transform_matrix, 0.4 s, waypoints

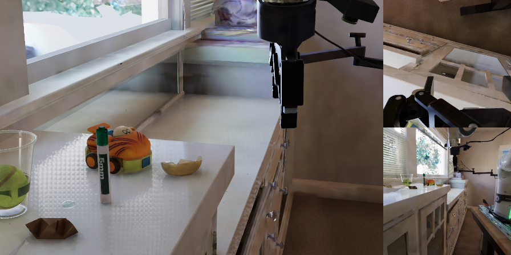R 307 -192 147, -8 -21 -97, 11 97 -22, 88. Camera 510 564 354, -9 -95 -29, -100 10 0
matrix: -0.991 0.108 -0.084 0.307 0.124 0.969 -0.215 -0.192 0.059 -0.223 -0.973 0.147; gripper: 0.088

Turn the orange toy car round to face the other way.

matrix: -0.915 0.399 -0.068 0.438 0.404 0.911 -0.088 -0.309 0.027 -0.108 -0.994 0.161
